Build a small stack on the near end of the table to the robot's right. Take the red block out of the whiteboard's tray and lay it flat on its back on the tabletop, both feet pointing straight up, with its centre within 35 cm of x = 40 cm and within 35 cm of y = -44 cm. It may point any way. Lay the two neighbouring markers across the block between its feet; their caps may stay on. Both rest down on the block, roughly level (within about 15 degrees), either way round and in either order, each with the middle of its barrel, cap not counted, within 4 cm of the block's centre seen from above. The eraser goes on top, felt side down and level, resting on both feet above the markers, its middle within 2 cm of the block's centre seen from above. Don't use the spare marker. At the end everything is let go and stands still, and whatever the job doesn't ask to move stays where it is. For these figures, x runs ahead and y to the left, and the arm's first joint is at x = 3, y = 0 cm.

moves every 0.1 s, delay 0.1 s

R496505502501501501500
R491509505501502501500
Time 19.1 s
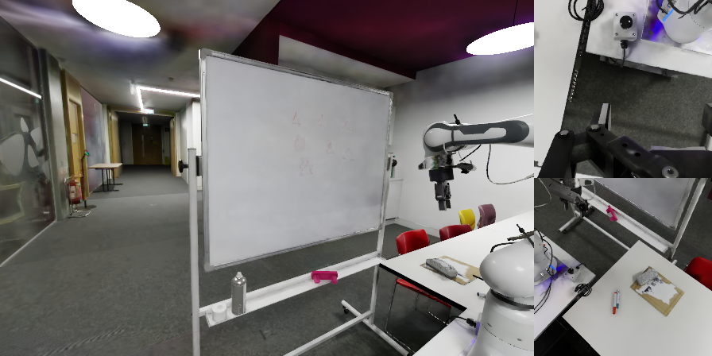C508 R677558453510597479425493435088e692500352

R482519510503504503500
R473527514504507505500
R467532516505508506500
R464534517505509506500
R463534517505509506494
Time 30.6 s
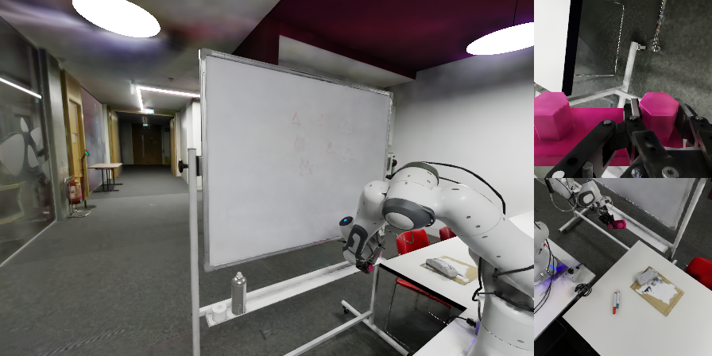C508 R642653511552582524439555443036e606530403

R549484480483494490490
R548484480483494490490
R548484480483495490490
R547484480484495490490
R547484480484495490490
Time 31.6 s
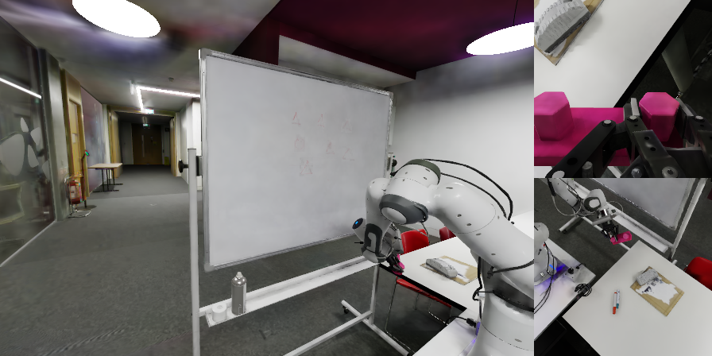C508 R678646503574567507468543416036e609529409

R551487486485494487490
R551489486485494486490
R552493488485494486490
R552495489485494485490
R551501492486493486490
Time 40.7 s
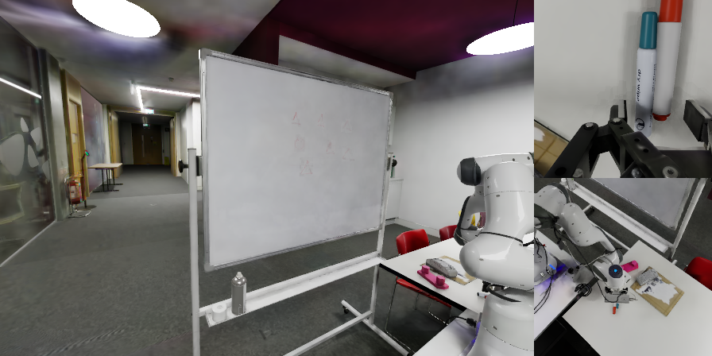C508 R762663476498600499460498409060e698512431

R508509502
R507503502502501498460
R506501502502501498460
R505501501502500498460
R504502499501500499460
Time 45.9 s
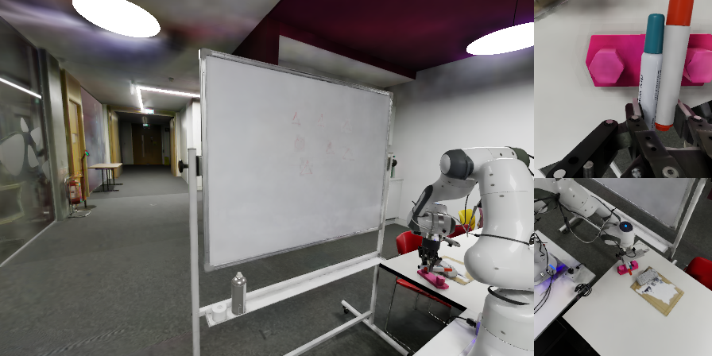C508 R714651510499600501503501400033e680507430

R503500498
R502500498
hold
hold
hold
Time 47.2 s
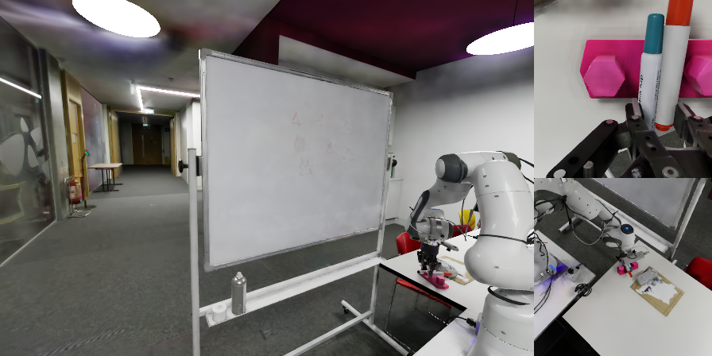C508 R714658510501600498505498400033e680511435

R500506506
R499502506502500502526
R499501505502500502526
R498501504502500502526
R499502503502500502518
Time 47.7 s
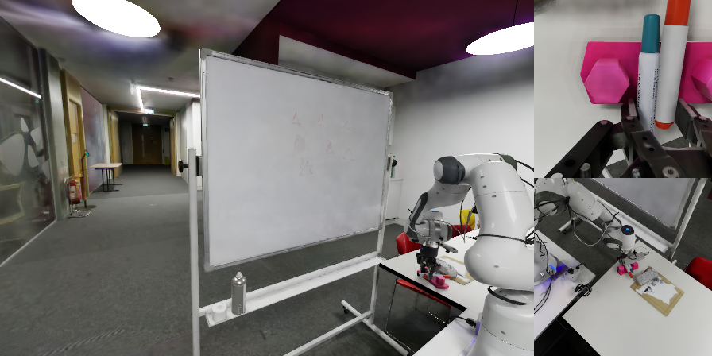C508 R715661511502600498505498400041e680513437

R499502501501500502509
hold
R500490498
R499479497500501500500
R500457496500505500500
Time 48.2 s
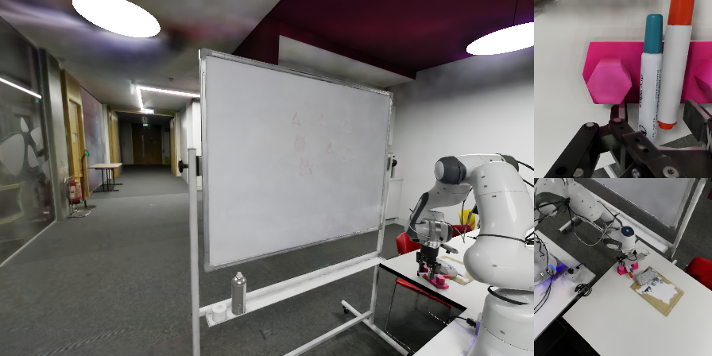C508 R715661512500600500504500400059e682512436

R501437492500510500500
R507438493499518500500
R511447495498523500500
R514466497497527499507
R518481500496528499507
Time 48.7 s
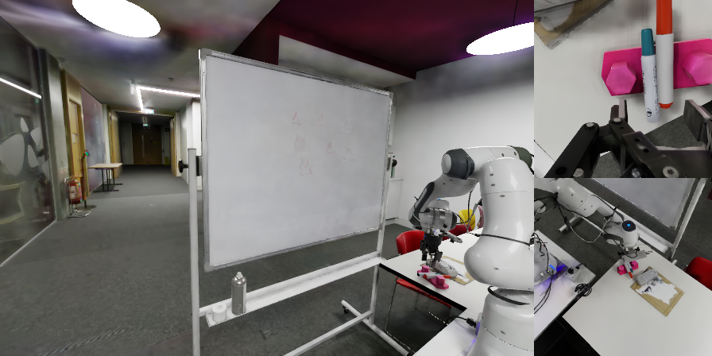C508 R718644514498600503488503401060e681506429

R520492504496529499509
R521497508496529499500
R522500511496530499506
R521501514496531499500
R521501515497531500506
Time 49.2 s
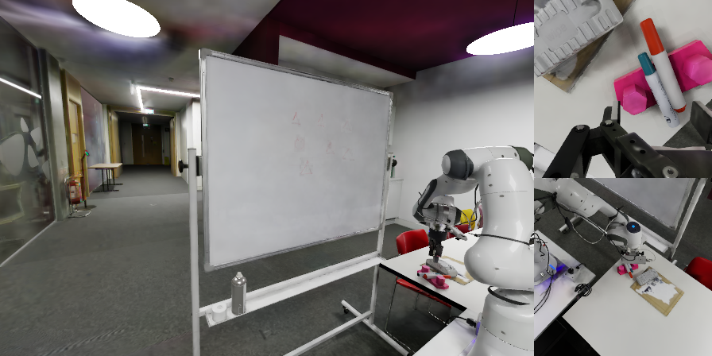C508 R726640517499600503455502411072e682507430

R521501516497531500500
R522501515497530500506
R523501515497530500500
R524501516497531500505
R524502517496531500500
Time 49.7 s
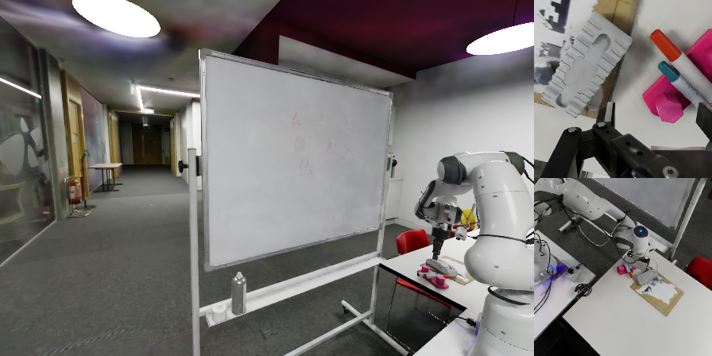C508 R735641523499600503426501433080e683512436

R525504517496531499505
R526506518496531499500
R526509518497528499505
R524510516497524500500
R522510514497520500500
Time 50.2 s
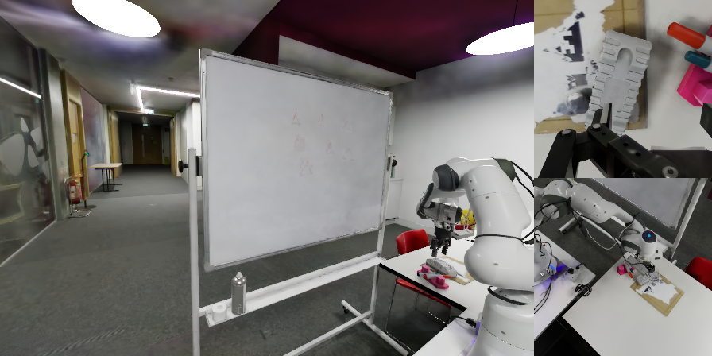C508 R743643529499600503408500460086e685518442

R518508510497516500500
R515506508497513499500
R511505506497510499500
R509504505497509499500
R508503504497508500500
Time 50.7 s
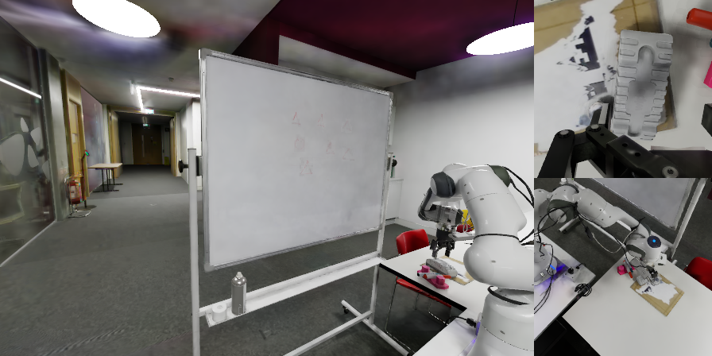C508 R750647533500600502403500477088e687525447

R508503503497507500500
R508503503497507500500
R507502502497506500500
R504500501497505500500
R502498500497504499500
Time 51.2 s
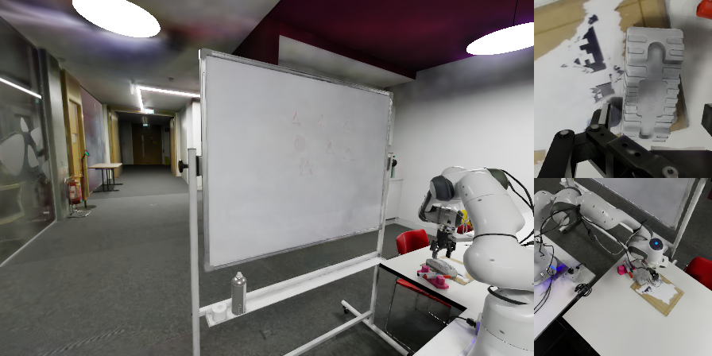C508 R752650534499600502402500482088e689529449

R501497499498504499500
R501496499498504500500
R501496498498503499500
R501497498
hold
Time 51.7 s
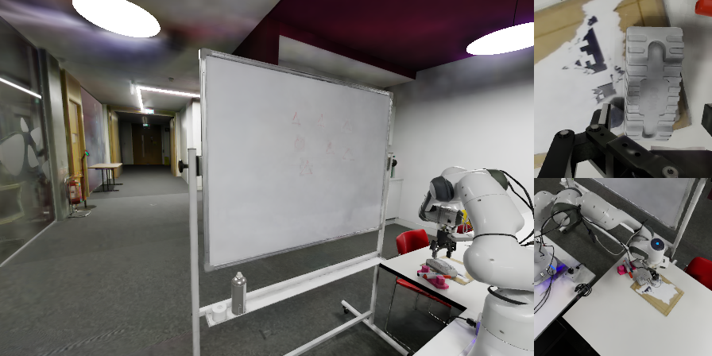C508 R752649535499600501401499485088e689529450

hold
hold
R501501498
R501501498
R502500499
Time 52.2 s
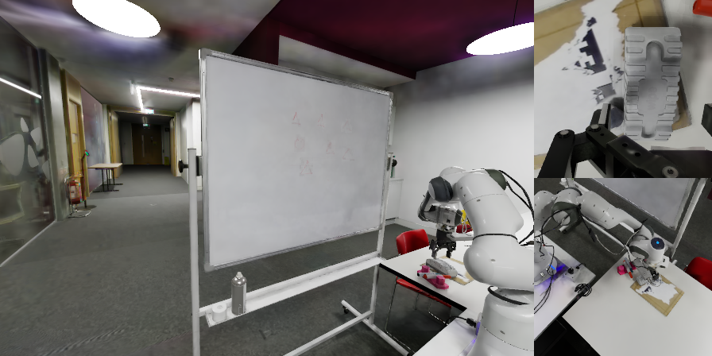C508 R752649535500600500401500486088e688529450

hold
hold
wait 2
R501508501
R501517502500501501500
R501526502
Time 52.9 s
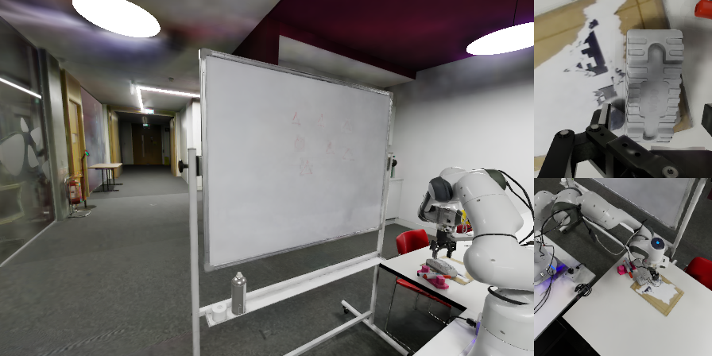C508 R752650534500600500401500485088e688530450

R502531504
R502528506
R501523508
R501513509503501501460
R500506509504501501460
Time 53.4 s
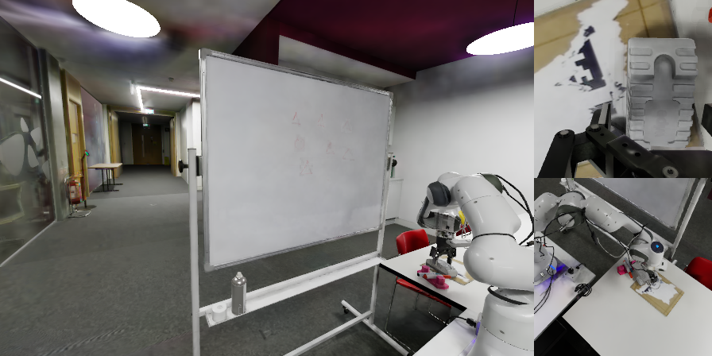C508 R753659533501600497401500485086e689534453

R499502509504501501460
R499501508504501502460
R498501508504501502460
R498502507503501502460
R499502506503501502460
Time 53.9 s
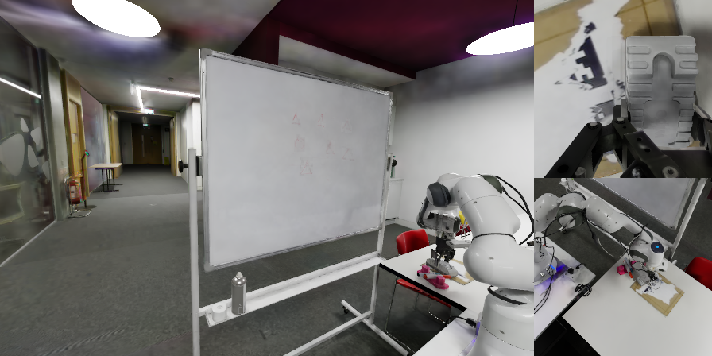C508 R753659534501600498401501486055e689535453

R499502505502500501460
R499502503502500501460
R499502502
R499502500
R499502499
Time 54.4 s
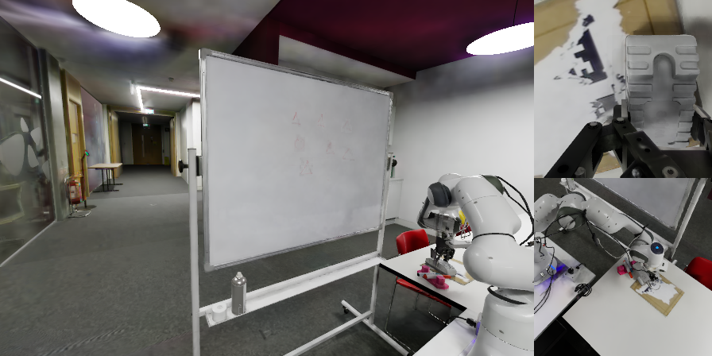C508 R753659535500600500401500487055e690535453

R499502499
R497490497
R495479496
R488457489499500500490
R481435483499501500490
R472433472
R465439462497503500490
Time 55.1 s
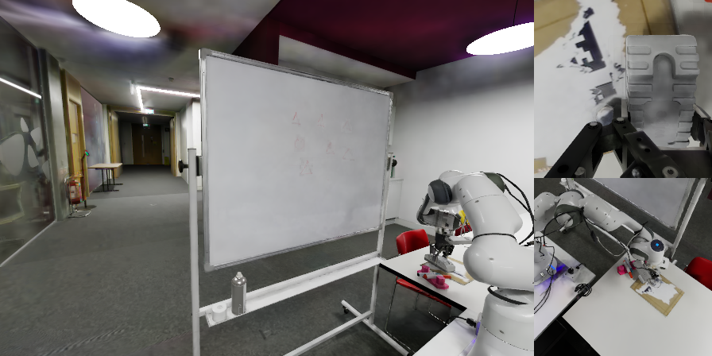C508 R751652537500600503401500486055e688531451

R460457453496505500490
R457472447496505500490
R457485446496505500490
R458491447497505499490
R471493458498504498490
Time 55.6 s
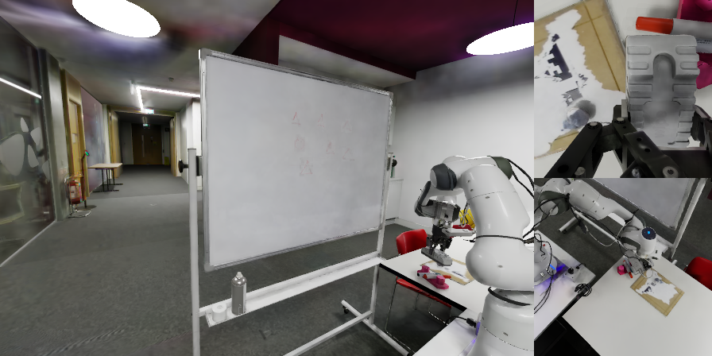C508 R738640527498600502401498489055e681517441

R474495461498504498490
R478497464498504498490
R479498466498504498490
R485496472499503498490
R488498475499502498490
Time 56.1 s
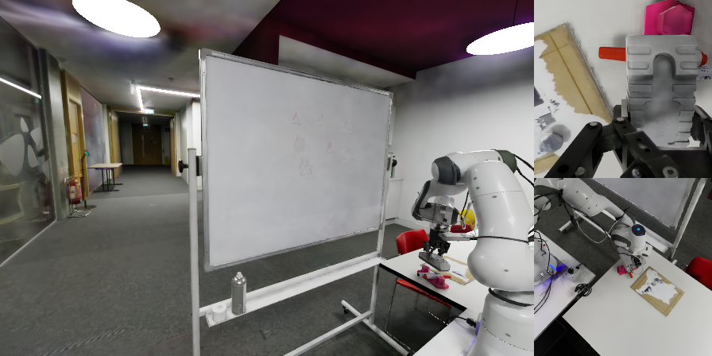C508 R729642519498600501400498492055e677511436

R491499478499502498490
R492500480499502498490
R492500482499502499490
R492499483
R492499485
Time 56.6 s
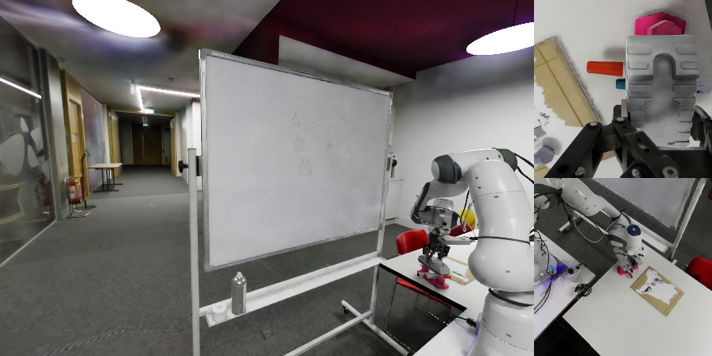C508 R726646515499600501400499493055e676510434

R491499486499503499490
R490499487499503499490
R491497488
R493495490
R495494491
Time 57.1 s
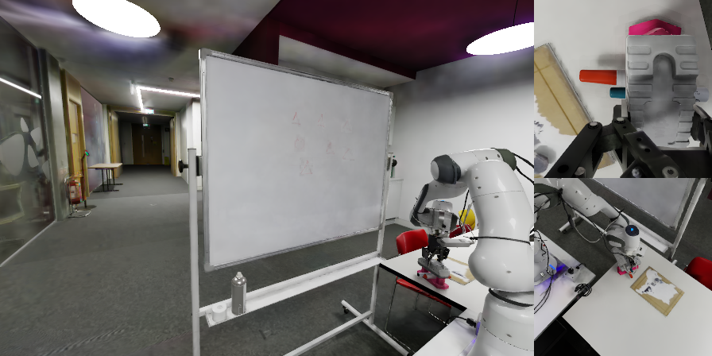C508 R724648513500600500400500493055e676510435

R496493491
R497493491
R497493491
R497493491
R499494493
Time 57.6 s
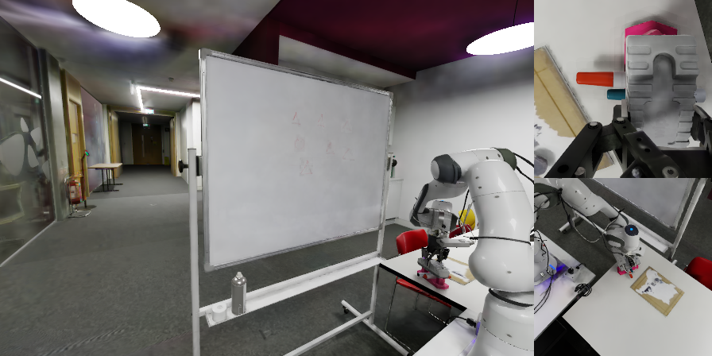C508 R723648512499600500400499495055e675509434

R500495495
R501497497
R502500499
R502501500
R501502501
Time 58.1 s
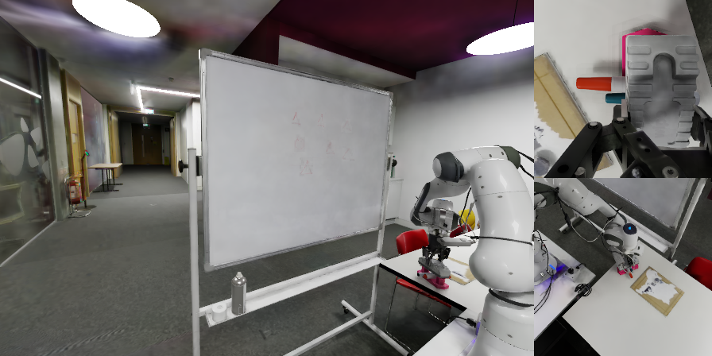C508 R722646510500600500400500495055e675508432

R501502501
R501502502
R501502501
R501502501
R501502501
R501502501
R501502501
R501502501
R501501502
R501501502
R500500502
R500500502
R500499502
R501504503
R503508504
R502509503
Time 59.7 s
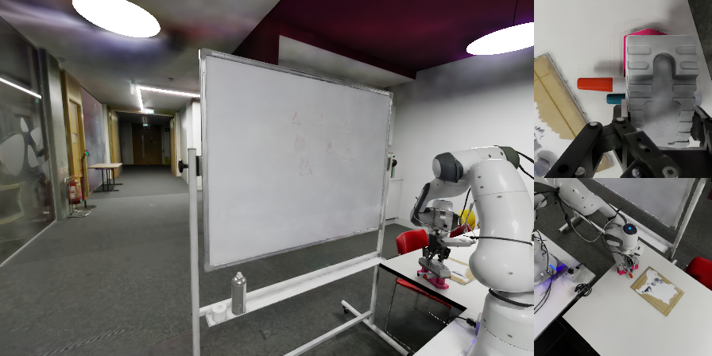C508 R723647510500600500400500495055e675508432

R501509503
R500507502501501501534
R499505502501501502534
R499505501501501502534
R499504501501501502526
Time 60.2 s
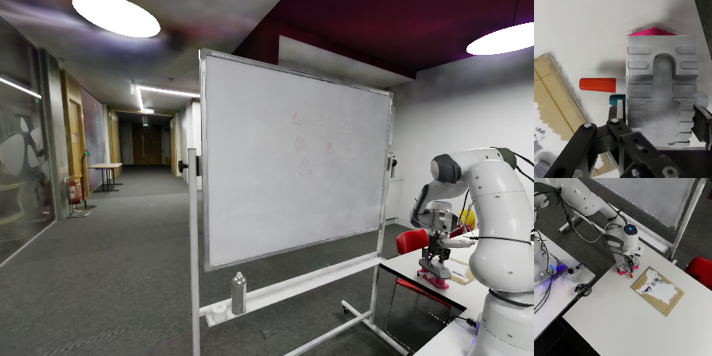C508 R724648511502600499400502495067e675509434

R498504502501501502517
R498503502501501502508
R497493498
R497483495
R497466494
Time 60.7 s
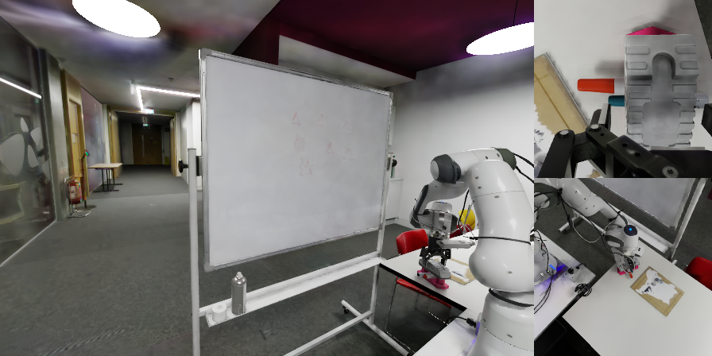C508 R723649511501600500400501496088e675509433

R497450494
R496435491
R495427490
R493444489
R493465488
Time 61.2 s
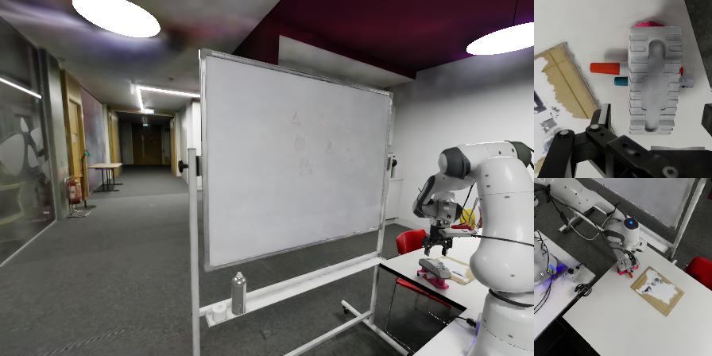C508 R724632513501600502400501495088e676504426

R494484487
R495496486497500500500
R496500486496500500500
R496499489
R497497493
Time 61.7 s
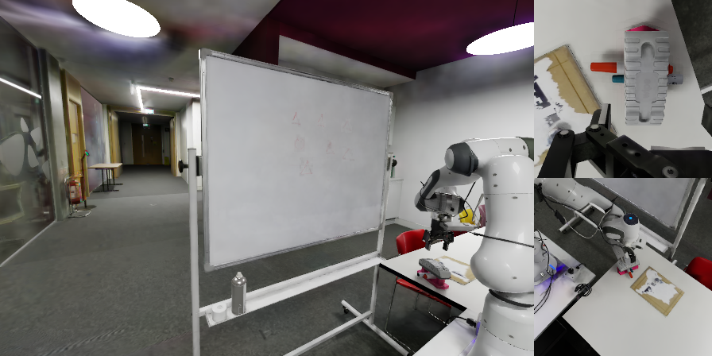C508 R723627511500600500400500495088e676501420

R498496496
R499496498
R500497499
hold
hold
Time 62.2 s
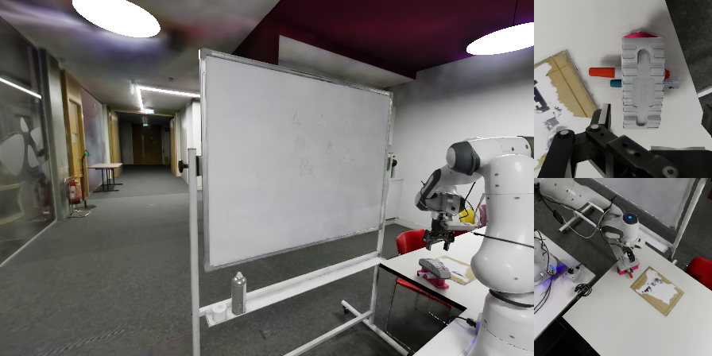C508 R723626509500600500400499496088e676500419

hold
hold
hold
hold
hold
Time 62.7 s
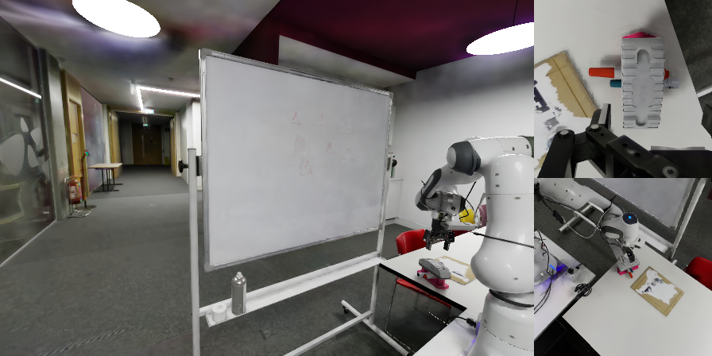C508 R723626509499600500400499496088e676500419

hold
hold
hold
hold
hold
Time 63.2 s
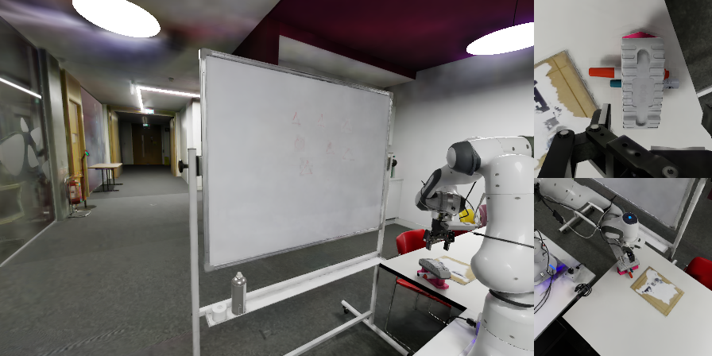C508 R723626509499600500400499496088e676500419

hold
hold
hold
hold
hold
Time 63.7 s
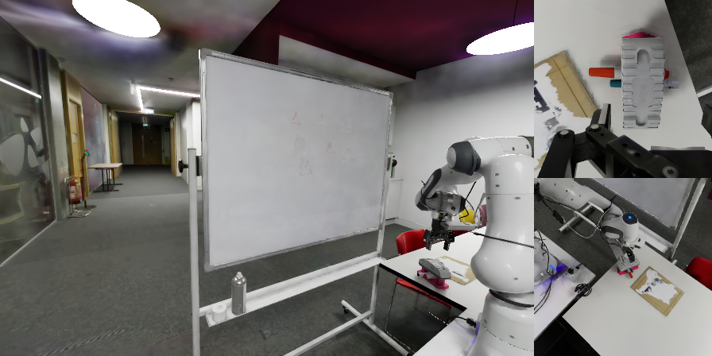C508 R723626509499600500400499496088e676500419

done
